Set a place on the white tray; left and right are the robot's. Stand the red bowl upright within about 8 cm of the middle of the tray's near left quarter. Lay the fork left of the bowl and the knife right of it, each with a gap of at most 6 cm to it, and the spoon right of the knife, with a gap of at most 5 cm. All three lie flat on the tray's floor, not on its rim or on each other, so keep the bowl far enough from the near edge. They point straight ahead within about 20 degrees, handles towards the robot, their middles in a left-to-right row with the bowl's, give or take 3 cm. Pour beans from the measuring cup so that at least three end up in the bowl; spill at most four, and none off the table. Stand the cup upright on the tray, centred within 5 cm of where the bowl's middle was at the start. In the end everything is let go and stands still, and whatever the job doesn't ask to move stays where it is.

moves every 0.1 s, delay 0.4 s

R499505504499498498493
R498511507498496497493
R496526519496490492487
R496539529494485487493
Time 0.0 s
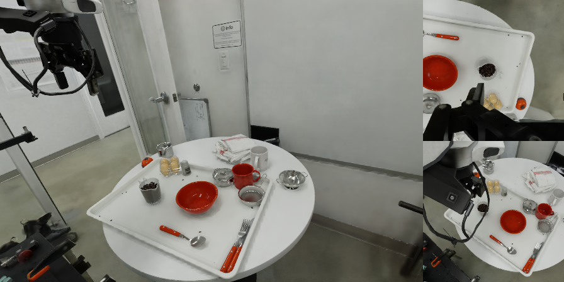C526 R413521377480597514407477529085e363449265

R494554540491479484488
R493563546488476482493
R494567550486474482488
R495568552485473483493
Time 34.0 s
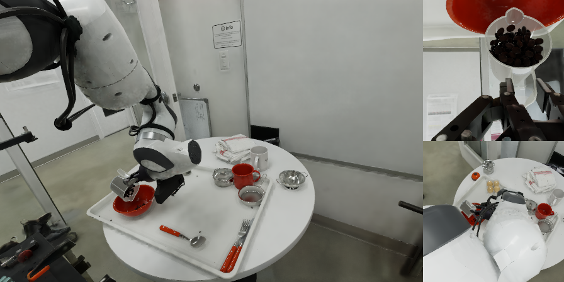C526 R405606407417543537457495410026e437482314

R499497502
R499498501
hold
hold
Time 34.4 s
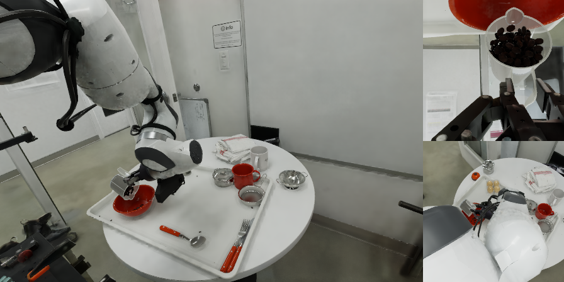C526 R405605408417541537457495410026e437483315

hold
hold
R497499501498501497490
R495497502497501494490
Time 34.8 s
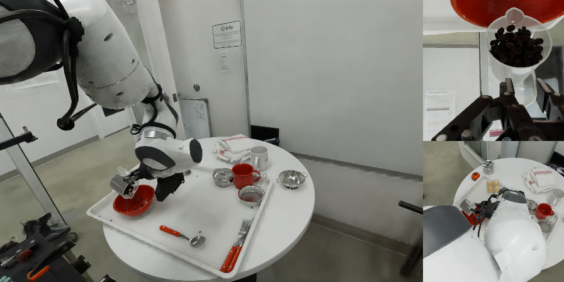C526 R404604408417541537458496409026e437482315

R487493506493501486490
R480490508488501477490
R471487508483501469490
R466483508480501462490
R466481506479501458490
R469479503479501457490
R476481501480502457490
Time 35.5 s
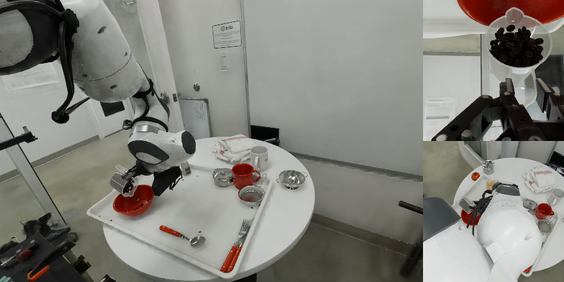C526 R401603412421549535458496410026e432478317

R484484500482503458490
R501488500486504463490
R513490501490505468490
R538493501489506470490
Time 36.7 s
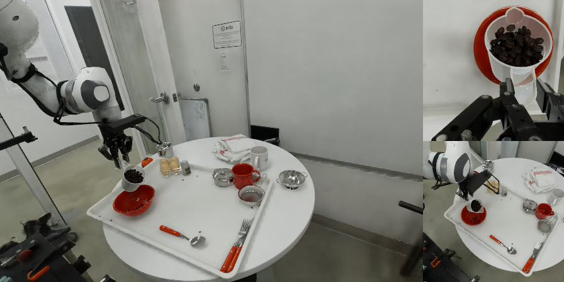C526 R403596416504599488450491414026e390458332

R580520505486514476490
R579530505487513476490
R578538505487512475490
R566550507489509478490
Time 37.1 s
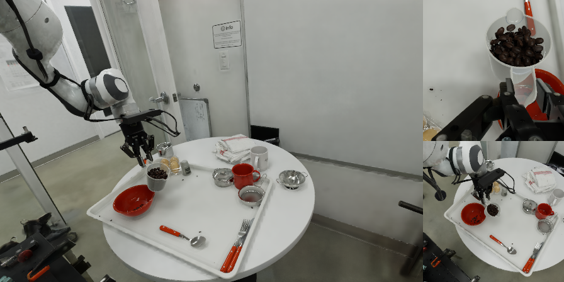C526 R427597413524592468438489423026e393465341

R555558509491507480490
R535554512495504486490
R520545513498502490490
R509530513500501494490
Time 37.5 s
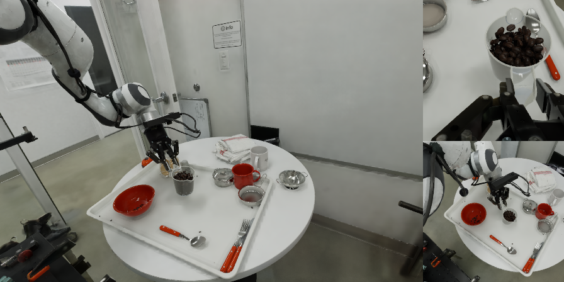C526 R451605411538579451427493432026e397479353

R504517512501501495490
R501508511502501497490
R500505509502501498490
R499503507502501498490
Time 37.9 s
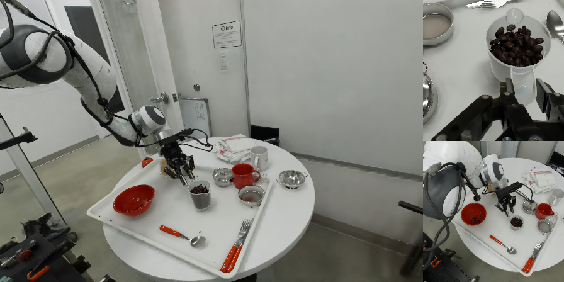C526 R461623410544571444423497436026e399497362

R499503506
R499502506502501498526
R499501506502501498527
R499500506502501498527
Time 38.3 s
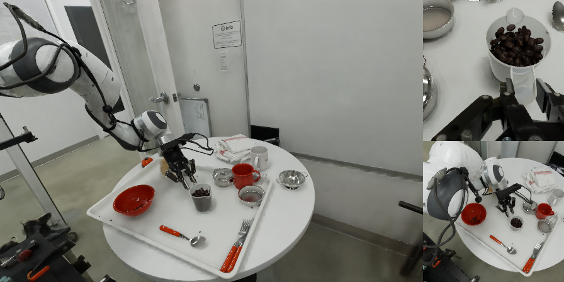C526 R461626412544570444423497436026e399501364

R499500506502501498519
R499500505502501498509
R499501505
R498501505
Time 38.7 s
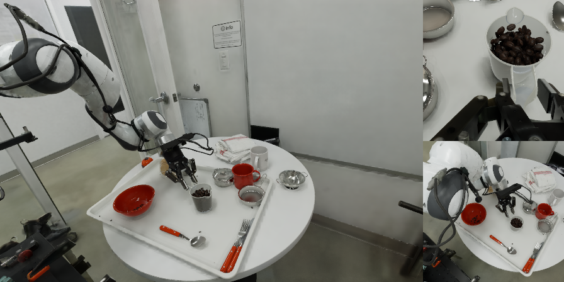C526 R461626412544570444423498436038e399502364

R498501505
R499501504
R499501503
R500501502
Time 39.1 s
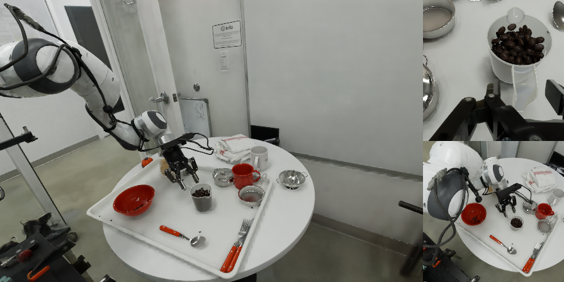C526 R461626412544570444423498436052e399502364

hold
hold
hold
hold
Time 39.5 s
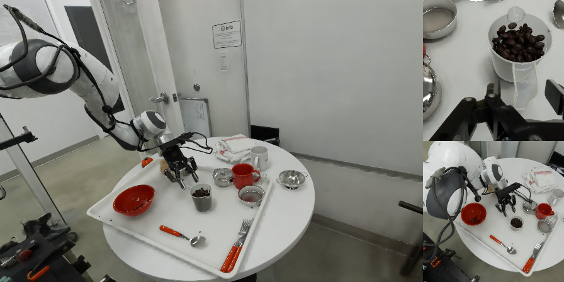C526 R461626413546569445423500436052e398502364

hold
hold
hold
hold
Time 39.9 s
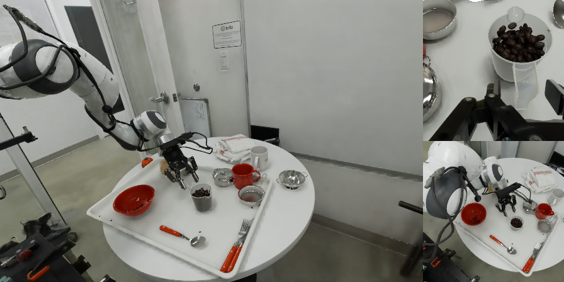C526 R461626413545570445422500437052e398502364

R498494502
R496488504
R491476505505505498500
R487465504509510496500
R484463493520523490500
R483465480528534485500
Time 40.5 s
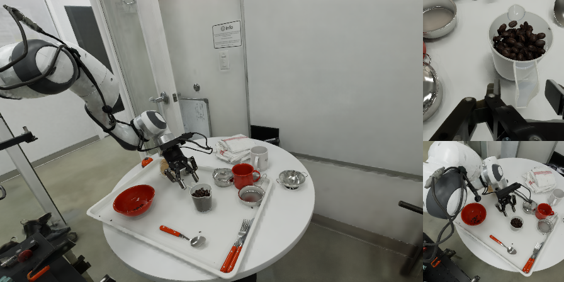C526 R461626414545570445422501437052e398502364

R483472466533543483500
R483478457535548483500
R482483452535552485500
R480486450534554487500
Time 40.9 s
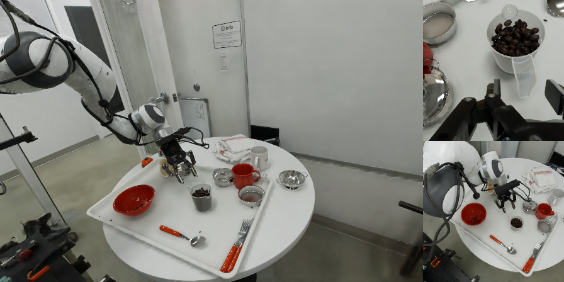C526 R459621417542575449415513449052e397497363

R479488450532556489500
R478489451531557491500
R477491452529559493494
R477492452528559495494
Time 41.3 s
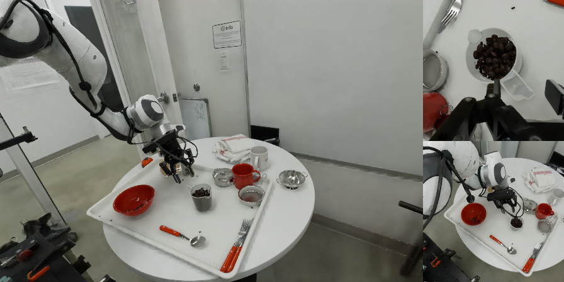C526 R457618410534585459408538503052e396483356

R476495453526560497494
R476498453524560499500
R476502452521561502500
R475506452520560504500
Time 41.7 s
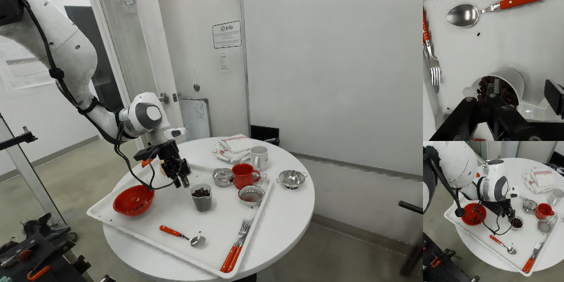C526 R455617400523593472433536565048e396473348

R476512454517556506500
R475517457514551507500
R475516467510538506500
R478513477507526505500
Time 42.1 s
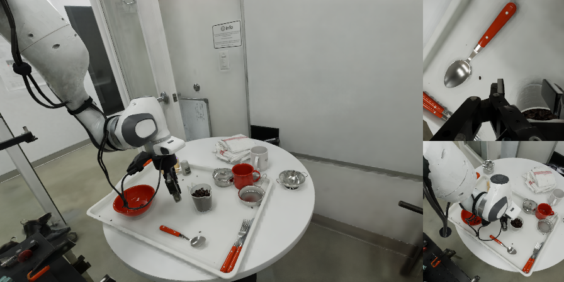C526 R453619388511598486488515598044e397467341

R481506489504514504500
R483502496502507503500
R485500500501502502500
R486499501
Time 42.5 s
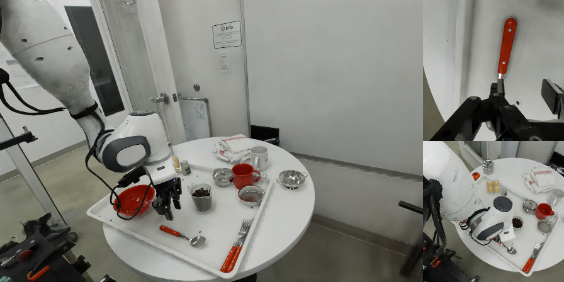C526 R450625376503600497537502593044e402466337

R486499501
R487500500
R489499500
R493498499
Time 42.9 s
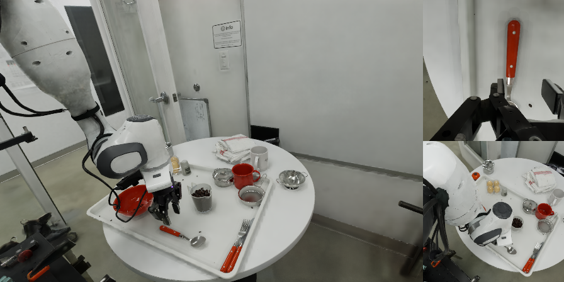C526 R449626374501600499546500589044e404466336

R497497499
R499496499
R500496500
R500497500
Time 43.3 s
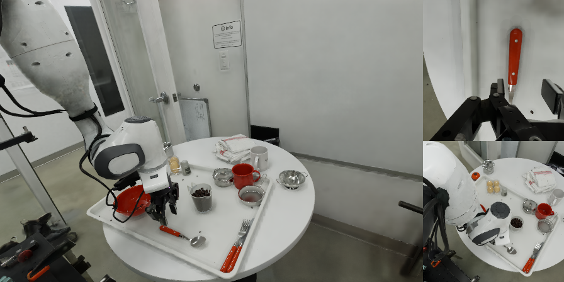C526 R446627374500600499545501589044e404466336

hold
hold
hold
hold
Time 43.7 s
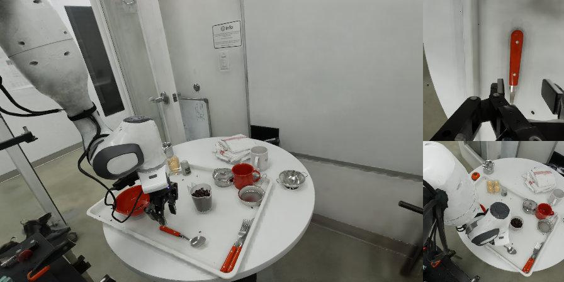C526 R446626374500600500546500589044e404465335

R497506502500501500500
R494511504
R494525507500502500500
R495538508
R499544507500503500500
R502546506
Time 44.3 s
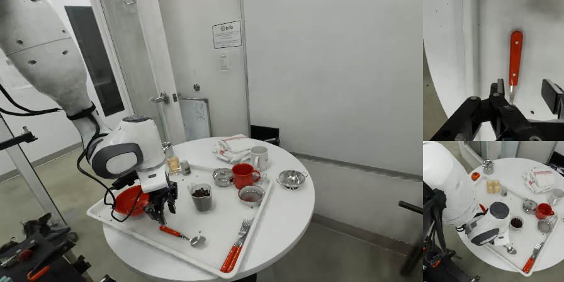C526 R445626374500600500545500589044e404465335

R505540505
R506534504
R506526504
R505521504
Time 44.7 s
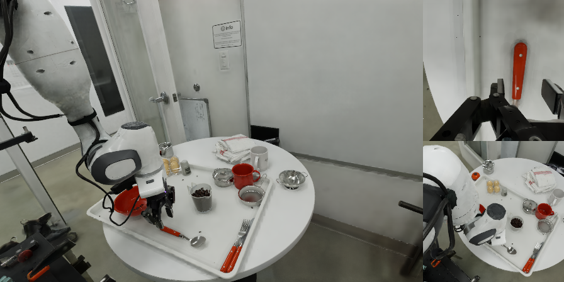C526 R442632375499600500546501589044e406469338

R505516505
R505513505
R505511505
R505510504
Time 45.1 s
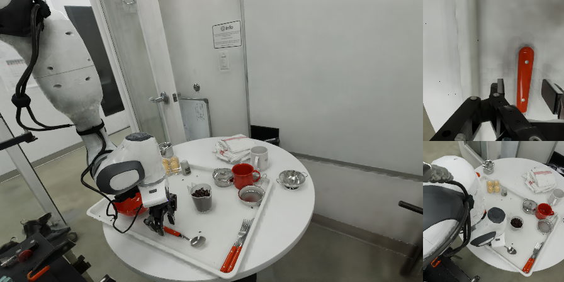C526 R442639375499600499547501588044e409474342

R505510503500501499460
R504510502500500499460
R502508501500500499460
R501505500500499499469
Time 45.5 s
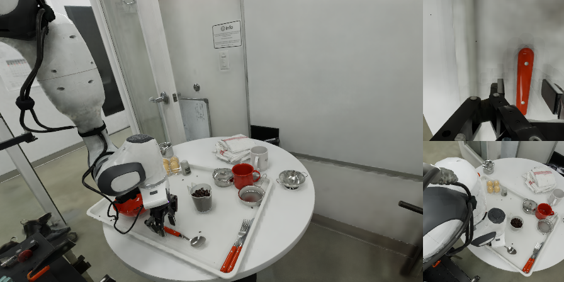C526 R442640375499600500547501588044e410476343

R500501500500499500479
R499499500500499500485
R499499500500499500486
R499499499500500500486
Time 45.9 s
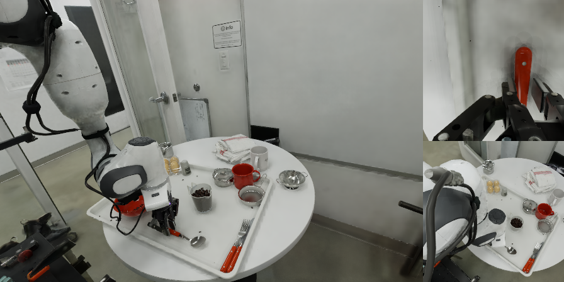C526 R443643375500600500548500588018e411478344

R499494499
R499488499
R499478499
R499468499
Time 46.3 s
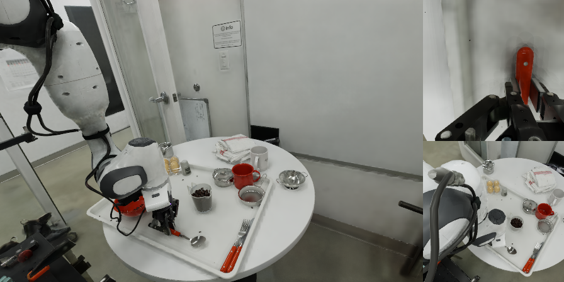C526 R443643376500600500548500588015e411478344

R498465498
R496465494
R495471492
R494478490
R495484490
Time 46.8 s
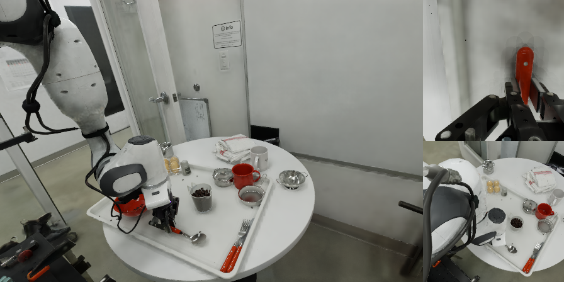C526 R444641377501600501548499588015e410477344

R495488490
R495489490
R495489491
R496489493
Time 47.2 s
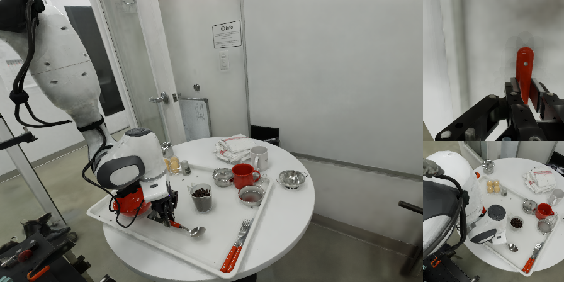C526 R444636378501600502547498588015e407473342

R497491496
R498494498
R499498499
hold
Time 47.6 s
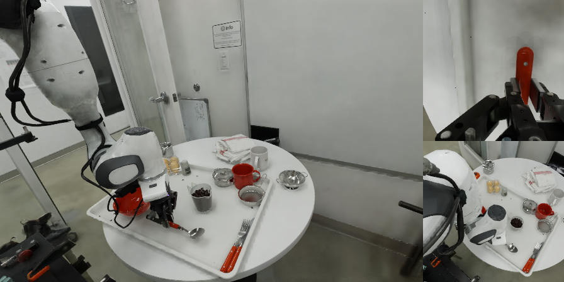C526 R443635376500600500547500588015e407471341

R501503500
R501503501
R501503501
R501503501
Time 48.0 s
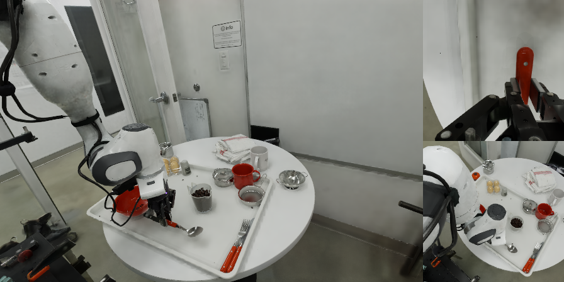C526 R442632375500600500547500588015e405469339

R501503501
R501503501
R501503501
R501503501
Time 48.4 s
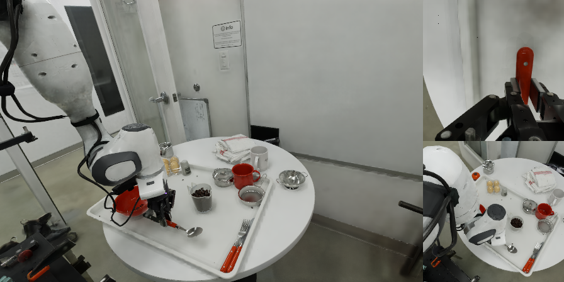C526 R442632375499600500548500588015e405469339

R501495501
R502486502
R501463501500498500490
R500441501
R495432499500492500490
R489431495501488501490
R478450487501472501490
R472469480501458501490
R470484479500443501490
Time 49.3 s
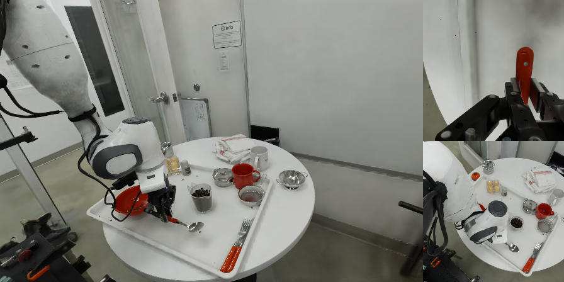C526 R444626376500600499546501589015e401465337

R470492483500434501490
R479493497501429501490
R487493508502427500490
R496492517503432500490
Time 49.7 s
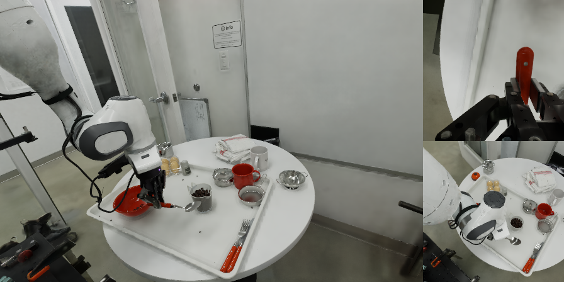C526 R440613375500600499520501598015e394456326

R501493522502438500490
R504511519502454500490
R505531514501468500490
R506557511501480500490
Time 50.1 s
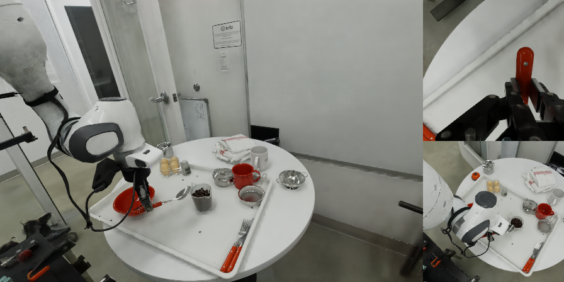C526 R432613374499600498453502588015e394454323

R508577511501487500490
R508576512501492500490
R508569512502494500490
R508551512502496500490
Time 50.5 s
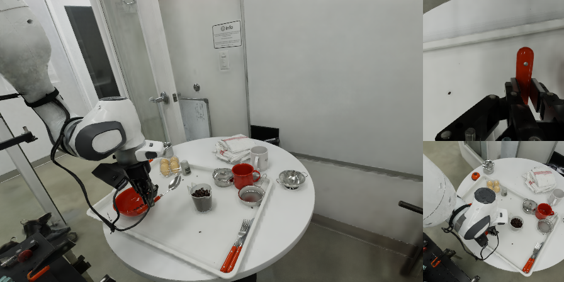C526 R432615378500600498420501559015e396457326

R508536511503496499490
R507523509503497499490
R506516508503497499490
R505509506503497499490
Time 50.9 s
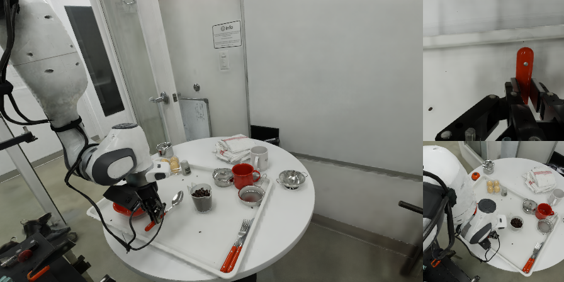C526 R432634378499600497416501554015e405469339

R504505505503497499490
R503501503503497499514
R502499502502497500513
R501499501502497500513
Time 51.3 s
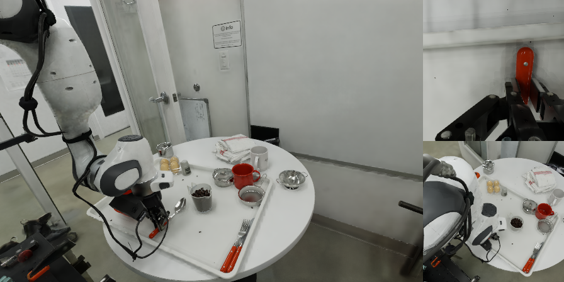C526 R433642379499600497416501554015e409476344

R501499501502497500505
R501499501502497500500
R501499501502497500500
R501499501502497500500
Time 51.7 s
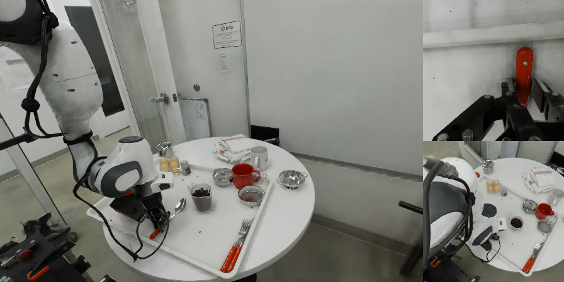C526 R433643379500600498416501554025e409477345

R501499502502498500500
hold
hold
hold
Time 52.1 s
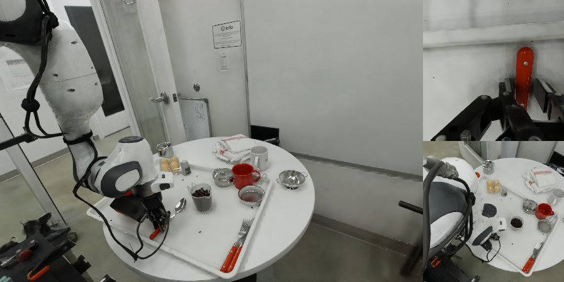C526 R433643379500600498415501553028e409477345

hold
hold
hold
hold
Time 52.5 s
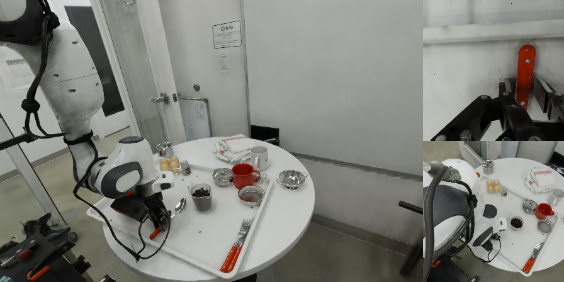C526 R433643379500600499414500552028e410477344

hold
R501492499
R501484499
R510470496
R518457492499500499500
R542455481498499498500
R562456471496499497500
R579465462495499496500
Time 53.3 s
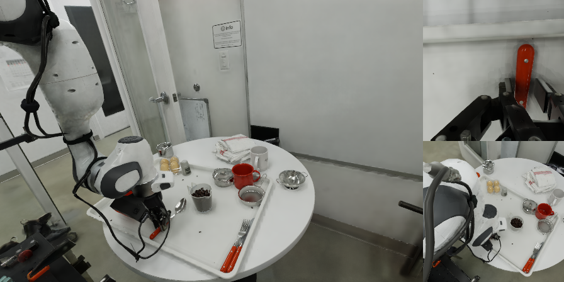C526 R433642380500600500414500552028e410476343

R587474459495499496500
R589483461495499496500
R589489464495499496500
R585494468494499496495
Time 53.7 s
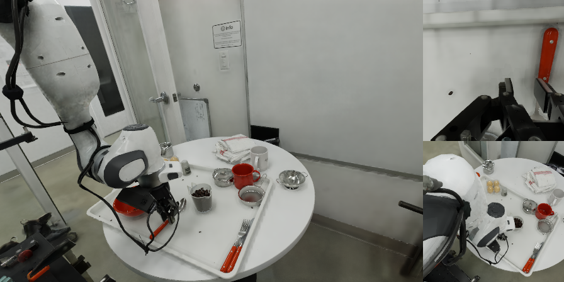C526 R446632376503600500414503551028e410470336

R582499472494498497495
R564504480495498498500
R548506487496499499500
R528506494496499500500
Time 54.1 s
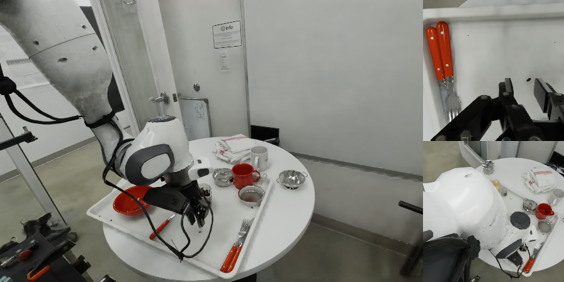C526 R473625364509600498414509551027e416468328

R514505499497499500500
R507503502497499501500
R504502502
R504501502
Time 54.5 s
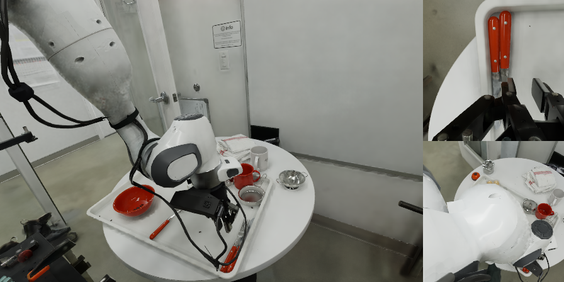C526 R491625357512599495414513550022e422472326

R503500501
R503500501
R502500500
hold
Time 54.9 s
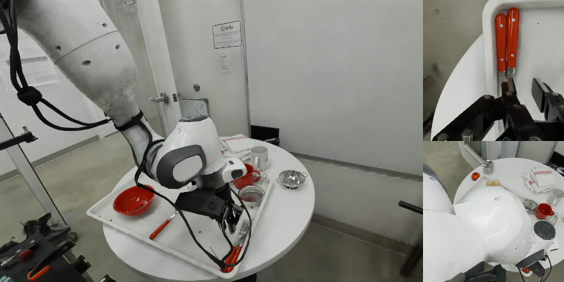C526 R493626357513599495414514550022e423473326

hold
hold
hold
hold
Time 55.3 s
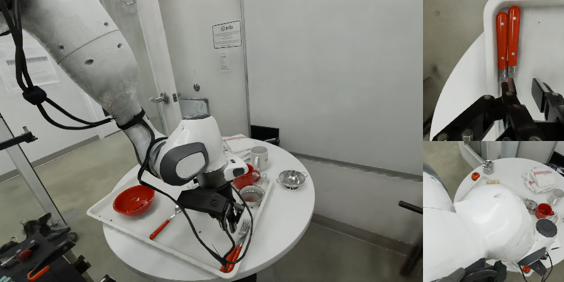C526 R494626357512599493414514549022e423473327

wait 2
R504504506
R509509511
R513522514
R516534516
R513539512
R510538509
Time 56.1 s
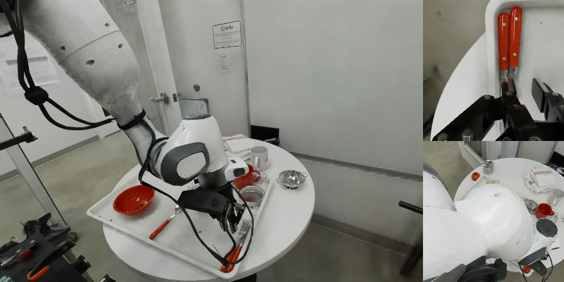C526 R495626357512599492414514549022e423475328

R506531507
R505522507503502499500
R504515507503502499500
R503511506504502499500
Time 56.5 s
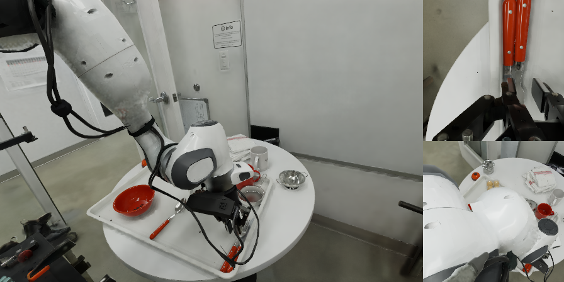C526 R498633359512599491413515547022e427480331

R502509505504502499500
R502508505504502499500
R502506505504502499500
R502505505504502499500
